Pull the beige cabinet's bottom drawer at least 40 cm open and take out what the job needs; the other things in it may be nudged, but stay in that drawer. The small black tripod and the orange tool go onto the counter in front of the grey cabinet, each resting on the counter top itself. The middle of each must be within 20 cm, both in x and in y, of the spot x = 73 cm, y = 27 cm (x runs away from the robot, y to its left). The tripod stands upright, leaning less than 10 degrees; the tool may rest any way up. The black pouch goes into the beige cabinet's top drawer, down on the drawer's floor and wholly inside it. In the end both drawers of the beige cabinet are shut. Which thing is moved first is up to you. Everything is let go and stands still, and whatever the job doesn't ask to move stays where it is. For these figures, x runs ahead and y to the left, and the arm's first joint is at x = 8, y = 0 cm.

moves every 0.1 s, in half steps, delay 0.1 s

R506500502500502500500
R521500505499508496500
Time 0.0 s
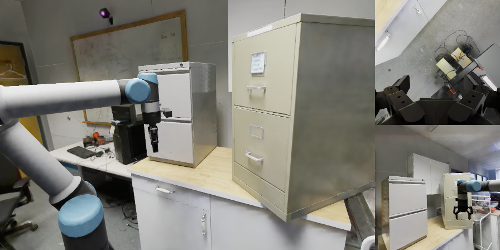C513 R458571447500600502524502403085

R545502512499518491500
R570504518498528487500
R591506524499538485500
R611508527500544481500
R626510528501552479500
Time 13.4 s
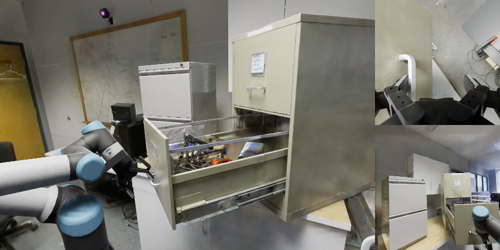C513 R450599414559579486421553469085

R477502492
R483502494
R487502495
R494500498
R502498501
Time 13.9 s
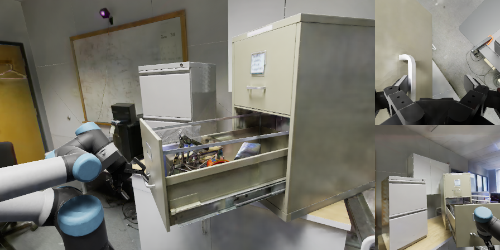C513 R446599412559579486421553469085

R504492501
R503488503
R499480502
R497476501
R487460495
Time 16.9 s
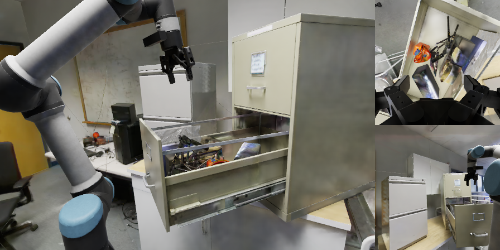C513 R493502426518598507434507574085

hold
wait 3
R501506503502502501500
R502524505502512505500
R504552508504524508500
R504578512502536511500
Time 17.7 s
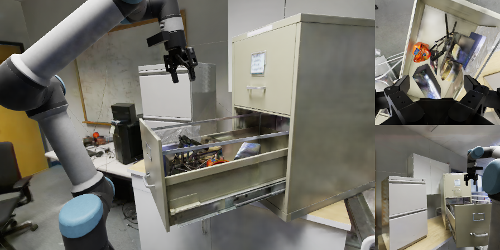C513 R494505427516599507439504579085

R502600513502544513500
R497614516500550517500
R491622514498552516500
R487622512499552515500
R483616511497548514500
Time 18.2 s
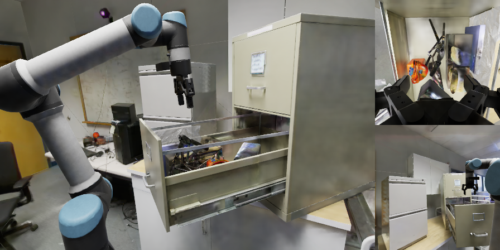C513 R493531430505600503472499596085

R480602508496544511500
R481580506495534509500
R486552504496522505500
R493522502499508502500
R497506501
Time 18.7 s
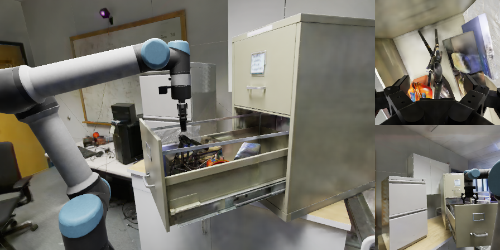C513 R490547431499600500496500600085

hold
hold
hold
hold
R498510499500500500477
R498520499500502500477
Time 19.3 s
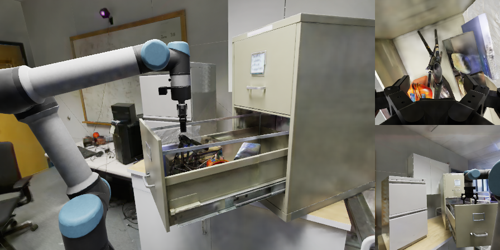C513 R490547431500600500496500600083

R498528499500502500479
R500530500500502500495
R500530500
R500530500
R498528499
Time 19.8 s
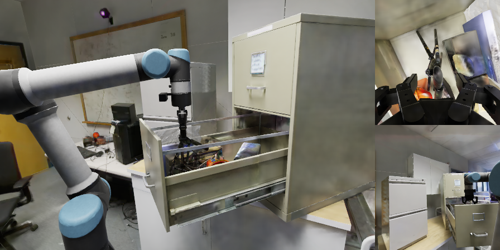C513 R490554431499600500497500600062

R500528500
R500528500
R500528500
R498518499500500500460
R500508500500500500460
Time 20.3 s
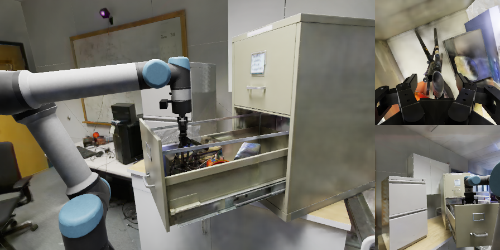C513 R489560431499600500497500600060

R500500500500500500460
R500500500500500500460
R500500500500500500470
R500500500500500500470
R500500500500500500470
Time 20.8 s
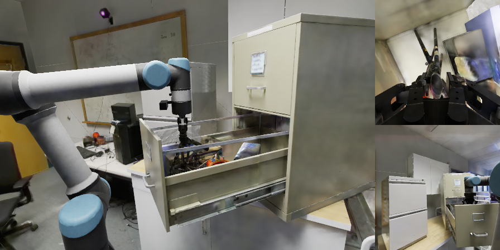C513 R489560431500600500497500600030

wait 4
R501498498500490500490
R499496496500482500490
R501492492500468500490
R501488490500462500490
R502486488500456500490
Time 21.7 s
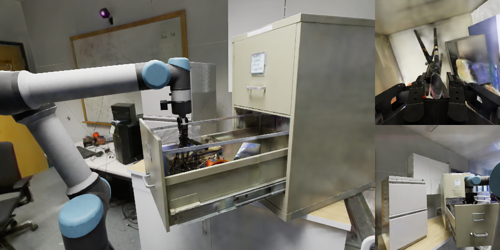C513 R489560430499600500480500598030

R502486488501456498490
R501462490501464498490
R502438494501472498490
R503408499500486500490
R504398501500494500490
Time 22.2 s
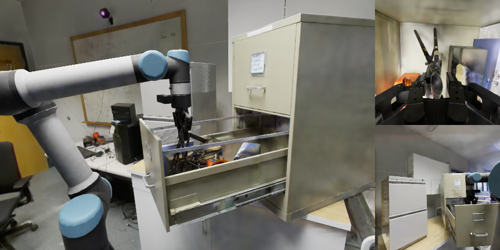C513 R489550428500600500455500589030

R504388501
R504388501
R497388509501494496490
R490388518502490494490
R473394533504478489490
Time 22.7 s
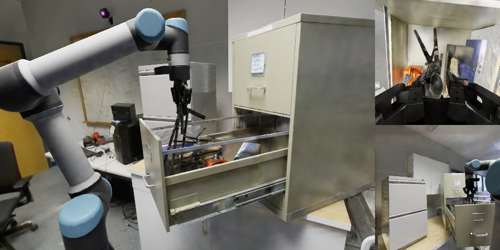C513 R489525429501600500453500588030

R461400544503470484490
R452414553505462480490
R448422556505460480490
R448428556507460479490
R448426556507460479490
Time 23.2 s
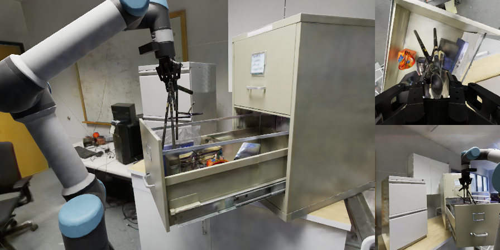C513 R480507439512599505433505575030

R446426555507460479490
R446424557505460479490
R446426557506460477490
R448426556506460477490
R448428556505460479490
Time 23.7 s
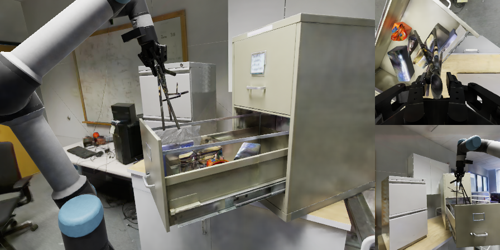C513 R467490453526595517414515548030

R448426556505460479490
R448426558505460479490
R448426556505460479490
R457438549506466483490
R464448540505472485490
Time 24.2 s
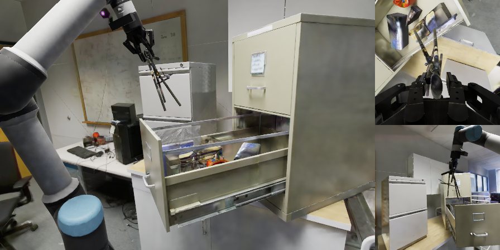C513 R455474466534589530406528521030

R481472523503484492490
R492486510501492496490
hold
hold
hold
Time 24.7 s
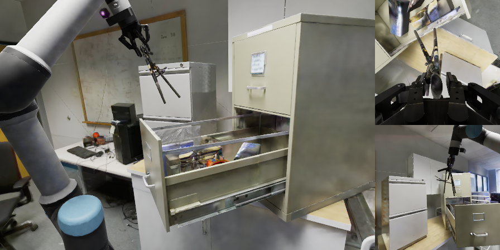C513 R453471468534588534406531515030

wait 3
R515518522496496501490
R551572578486484504490
R593656650472466507490
R618750705462450512490
R578688644473464510490
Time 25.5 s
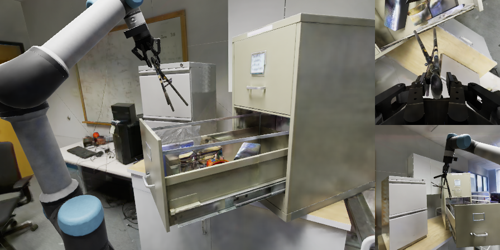C513 R467494491526593527404528494030

R566734644471458511490
R552794646467450514490
R543764625470454513490
R518764593473458516490
R498768571475456517490
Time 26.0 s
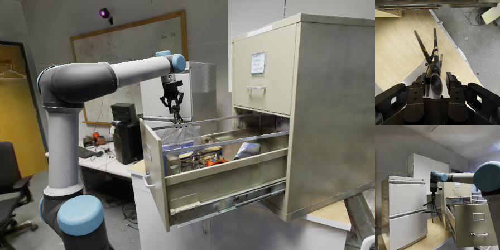C513 R478546519511599512410515459030

R494738559478464515490
R483678530483472511490
R484616516489482507490
R487598512492484506490
R495526502
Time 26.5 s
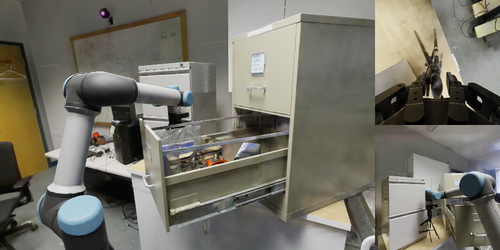C513 R477588528501600500421501439030

R498504499
R497504497
R497504497
hold
hold
hold
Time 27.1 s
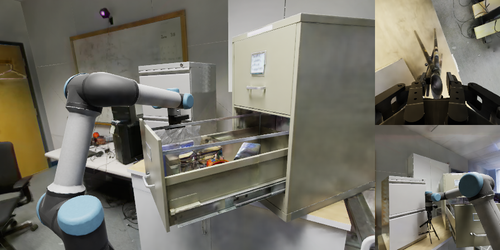C513 R476590528500600500422500438030

R500502500
R500504500
R500504500
R500506500
R500506500
R500506500
R498508499
R500508500
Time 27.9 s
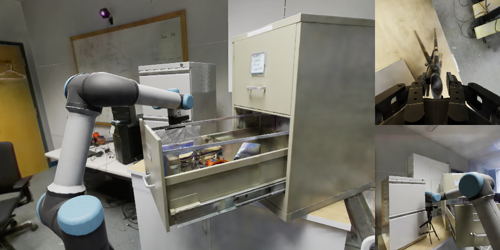C513 R476591528500600500422500438030

R500510500
R499506502
R499506502
R500508500
R500508500
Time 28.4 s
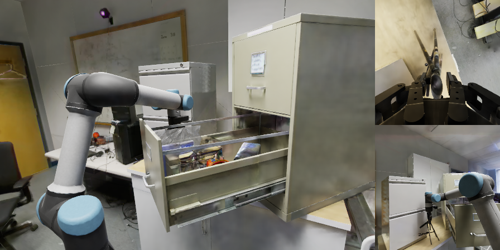C513 R476592528501600500422500438030

R500508500
R502508501
R502508501
R502510501
R500508500
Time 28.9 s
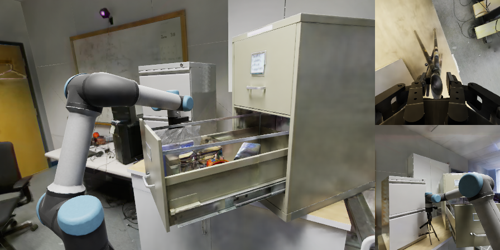C513 R476593528501600500422500438030

R500510500
R500508500
R502510501
R502508501
R500510500
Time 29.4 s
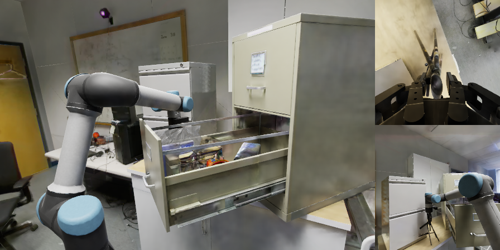C513 R476594528501600500422500438030

R500500500
hold
hold
hold
hold
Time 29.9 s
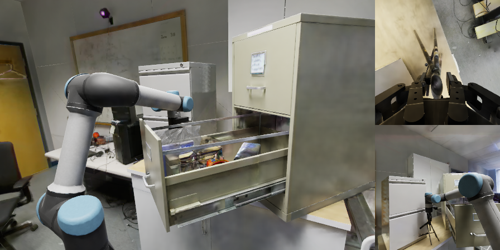C513 R476594528500600500422500438030

R500502500500500500532
R500500500500500500532
R500500500500500500532
R500498500500500500523
R500472500500500500510
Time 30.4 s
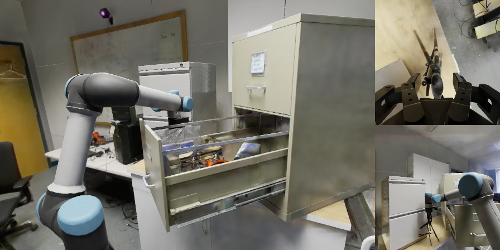C513 R476594528500600500422500438062

R500446500
R507418481501508496491
R513410462501518492491
R522406431500530487492
R528410416501538485500
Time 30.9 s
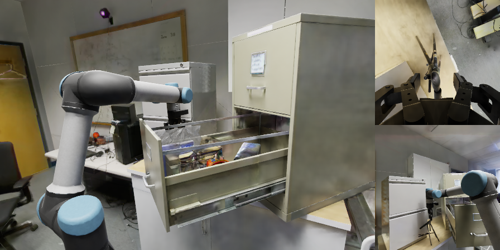C513 R478579523504600499416503445053

R532414405501542485500
R532416405501542485500
R530420404499542485500
R527422406500542483500
R524428409499542485500
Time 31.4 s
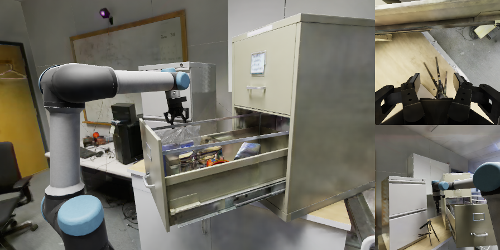C513 R484562504514599497405512472053

R520432414499542485500
R518440419497542484500
R515446422498542482500
R513452428497542484500
R511454432497542484500
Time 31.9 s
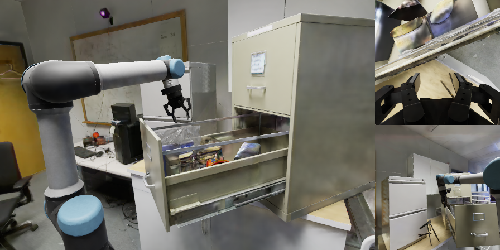C513 R488547484525596488404526507053

R513458439497542484500
R514460441498542482500
R515462446498542482500
R514460448496540482500
R513462452496540482500
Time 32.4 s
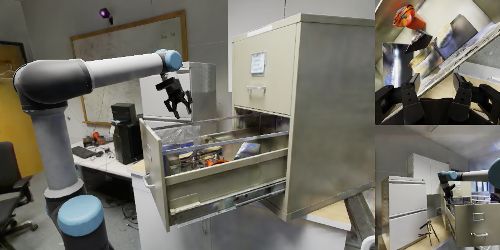C513 R491540472530592477413537534053

R513462452496540482500
R513462452498542482500
R513462452497542484500
R510468459496534486500
R508476467498528489500
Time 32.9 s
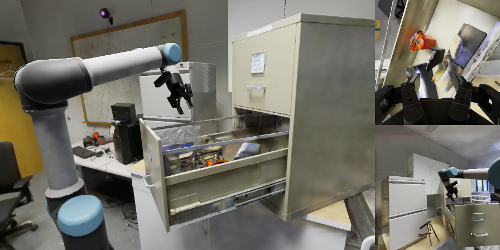C513 R494532461533587463436549558053

R504486482498514493500
R503492492499506496500
R503496499
hold
hold
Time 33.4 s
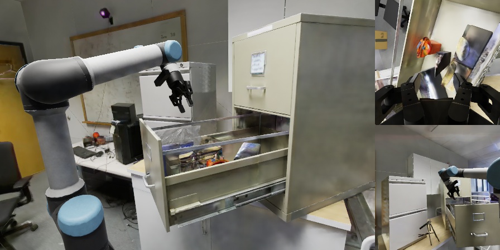C513 R495531459533585460441552562053

hold
R515516488501508498500
R550562460503530491500
R589622417502558482500
R607668377503578473500
R597680352502582471500
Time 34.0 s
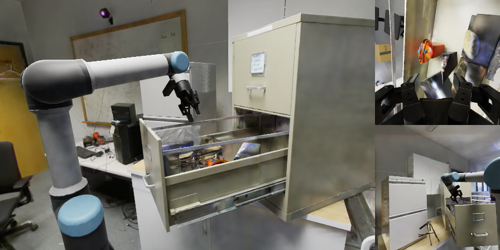C513 R507548447528583452467556576053

R570662357501572473500
R537610396498550480500
R514552450499524491500
R503514486499506497500
hold
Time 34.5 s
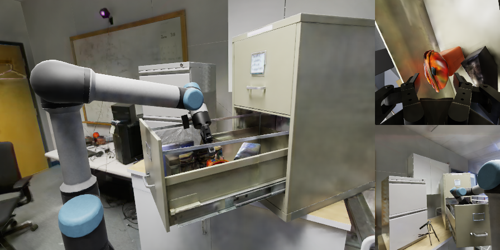C513 R516570427521580444502557582053

hold
hold
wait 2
R502512494500502500500
R505520487
R506526483499504502500
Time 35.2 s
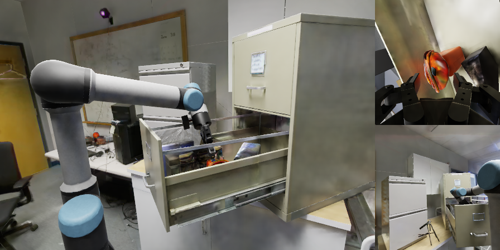C513 R517571426521580443503558582053

R507526481
R506524483
R507526481500502500500
R507524481
R507526481
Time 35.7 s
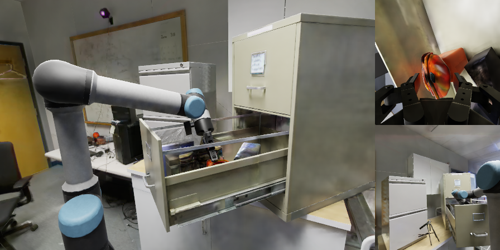C513 R518578422519580443504558582053

R505526480
R505526480
R505516487500500500460
R502506494500500500460
R500500500500500500460
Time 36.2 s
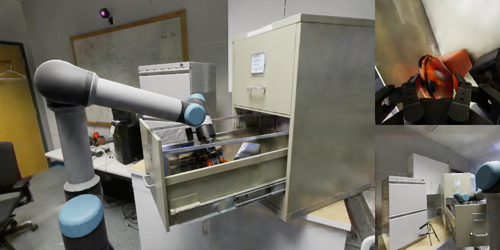C513 R519582419519580443504558582043

R500500500500500500464
R500498500500500500478
R500500500502500501482
R500500500502500501482
R500500500502500501482
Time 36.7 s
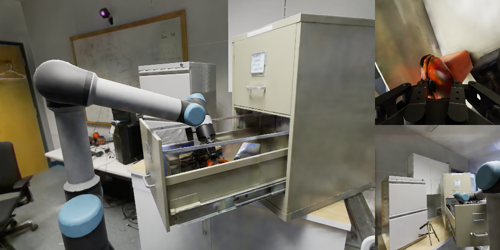C513 R519581418519580443504558582018

hold
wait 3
R507488492500502500490
R517476481
R516444484500504500490
R510418495500502500484
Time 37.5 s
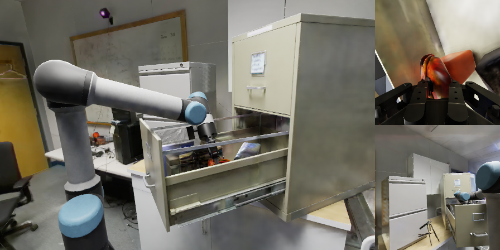C513 R521578416518580442505558581015

R500394511501502498485
R499390515501500498487
R495386520501500498487
R493386519501500498487
R482386526502494494490
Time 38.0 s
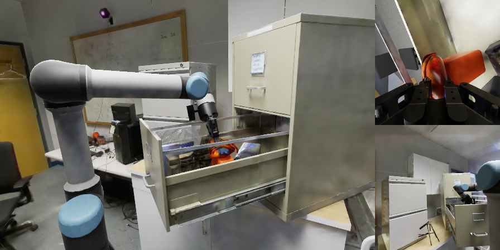C513 R521555419517580442505558581013

R472388530503488492490
R451394542501476490490
R436402547500470487490
R422412553502462484490
R417418553502460484490
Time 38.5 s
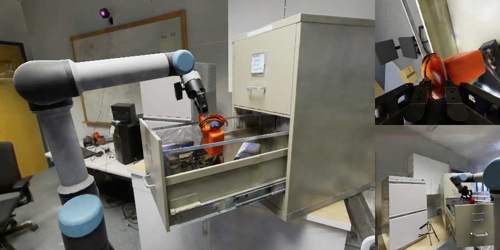C513 R510534428532578447495557582013

R415422555502458484490
R415424555502458484490
R415424555502458482490
R415424555502458482490
R415424555502460484490
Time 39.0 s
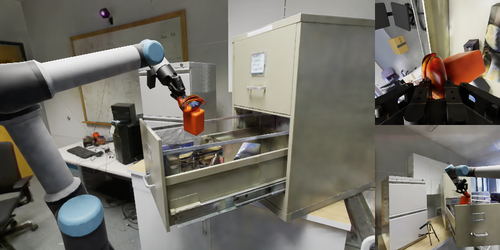C513 R491518441557573463475558577013

R415424555502460484490
R415424555502458484490
R415422555502458482490
R415420555502458482490
R415420555502460482490
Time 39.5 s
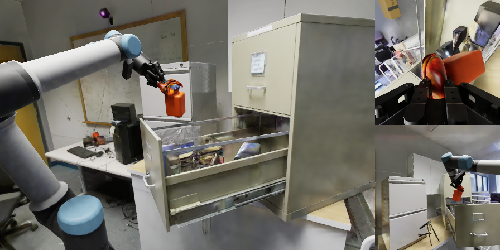C513 R472503454574566485459562567013

R415420555503458484490
R413420554503458484490
R414418552503458484490
R414418552504460482490
R415420553504460482490
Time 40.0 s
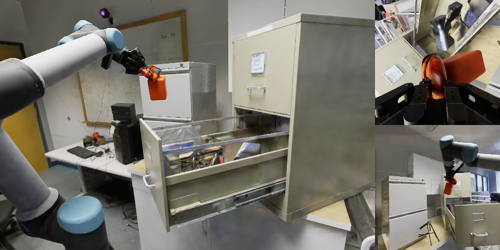C513 R453487467582556511447567552013

R415422555504458482490
R426432546501464485490
R440442538502470488490
R467464520502486494490
R487480506503494497490
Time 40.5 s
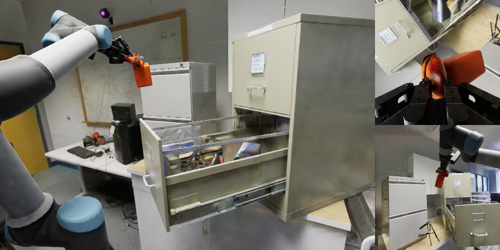C513 R437475477581548533442572538013

R499492497
R499492496
R499492496
R501492496
R501494498
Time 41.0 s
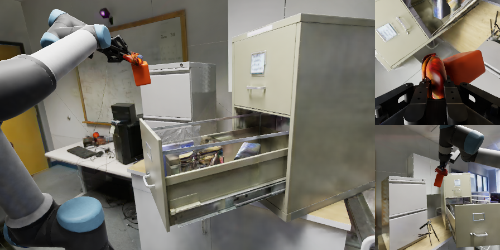C513 R437474477581548533442572538013

R499494497
R499496497
hold
hold
hold
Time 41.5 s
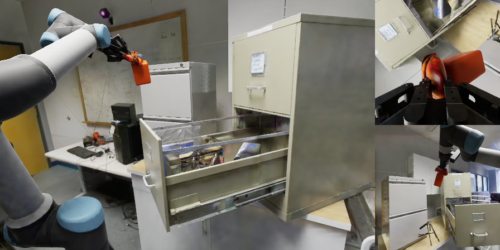C513 R437474477582547533442572539013

hold
R502508513498500499490
R502536554496498501490
R504578610489496500490
R503630665485494499490
R502678698481492500490
R498724714479490499490
R498658637485494501490
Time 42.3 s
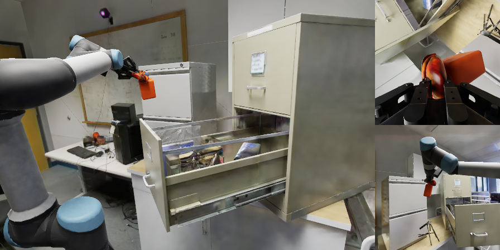C513 R438503512580550532441576528013

R496682630483494500490
R493724633481492500490
R492702618481492500490
R490710594483492500490
R490734583481492500490
